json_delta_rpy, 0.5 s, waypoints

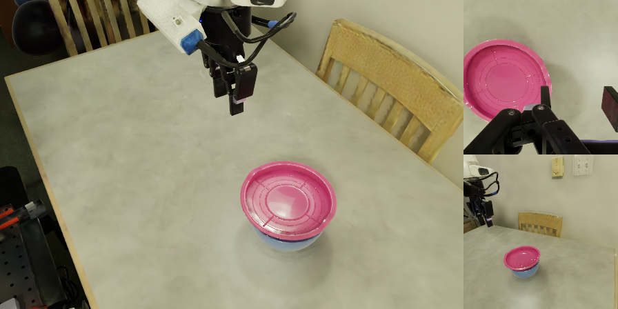R 538 -54 266, 0 -6 -100, 6 100 -6, 49. Camera 278 -486 677, 36 58 -73, 85 -53 0

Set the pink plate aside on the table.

{"arm": {"position": {"x": 90.8, "y": -47.7, "z": -99.9}, "rotation": {"roll": 3.3, "pitch": -0.1, "yaw": 3.1}, "grip": 0.48}}
